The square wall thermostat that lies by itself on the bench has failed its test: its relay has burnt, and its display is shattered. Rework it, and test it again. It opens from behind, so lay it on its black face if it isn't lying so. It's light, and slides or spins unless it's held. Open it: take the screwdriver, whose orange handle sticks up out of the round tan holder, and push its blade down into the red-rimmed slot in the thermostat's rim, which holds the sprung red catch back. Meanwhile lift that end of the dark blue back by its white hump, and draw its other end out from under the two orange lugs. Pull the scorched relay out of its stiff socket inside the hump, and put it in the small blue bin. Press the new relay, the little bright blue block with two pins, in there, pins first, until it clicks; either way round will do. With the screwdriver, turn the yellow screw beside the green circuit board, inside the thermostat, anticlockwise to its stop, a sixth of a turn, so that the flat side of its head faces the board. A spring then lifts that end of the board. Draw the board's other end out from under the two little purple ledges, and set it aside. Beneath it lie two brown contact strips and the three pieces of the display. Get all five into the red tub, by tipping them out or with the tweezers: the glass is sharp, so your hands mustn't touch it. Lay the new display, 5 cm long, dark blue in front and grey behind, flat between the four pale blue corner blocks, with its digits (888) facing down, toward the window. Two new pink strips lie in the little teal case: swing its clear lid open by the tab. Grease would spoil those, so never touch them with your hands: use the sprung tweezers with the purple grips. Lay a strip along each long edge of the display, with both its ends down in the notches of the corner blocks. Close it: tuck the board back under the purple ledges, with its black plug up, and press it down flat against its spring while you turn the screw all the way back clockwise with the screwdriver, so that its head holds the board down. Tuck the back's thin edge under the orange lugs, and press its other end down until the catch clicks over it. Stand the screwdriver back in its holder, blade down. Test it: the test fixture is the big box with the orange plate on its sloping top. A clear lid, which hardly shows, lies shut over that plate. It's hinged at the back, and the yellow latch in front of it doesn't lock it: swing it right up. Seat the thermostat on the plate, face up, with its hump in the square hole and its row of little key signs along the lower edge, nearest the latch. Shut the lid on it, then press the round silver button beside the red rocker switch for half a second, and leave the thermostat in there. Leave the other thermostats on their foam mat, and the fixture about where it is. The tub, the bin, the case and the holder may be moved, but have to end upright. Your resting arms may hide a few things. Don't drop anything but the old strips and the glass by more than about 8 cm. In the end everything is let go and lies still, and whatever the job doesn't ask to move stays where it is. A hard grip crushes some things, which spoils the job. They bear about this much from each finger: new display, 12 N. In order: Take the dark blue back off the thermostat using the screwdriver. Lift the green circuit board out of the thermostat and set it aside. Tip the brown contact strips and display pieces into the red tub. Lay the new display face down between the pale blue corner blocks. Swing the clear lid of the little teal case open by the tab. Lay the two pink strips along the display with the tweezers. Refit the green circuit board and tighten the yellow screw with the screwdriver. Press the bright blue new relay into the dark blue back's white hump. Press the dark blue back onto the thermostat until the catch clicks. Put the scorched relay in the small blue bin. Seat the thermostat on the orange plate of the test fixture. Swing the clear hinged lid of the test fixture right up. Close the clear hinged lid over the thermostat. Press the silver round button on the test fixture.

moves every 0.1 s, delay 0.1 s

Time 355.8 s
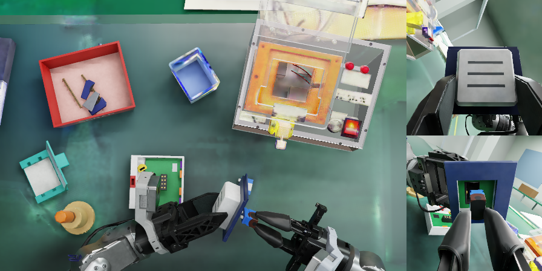C581 R522682250409487540542457580013e559668192 L511679254590474534492412453050e445678204

R513454542472499516490
R504453549469501519490
R490459552466500515490
R481466553464498509490
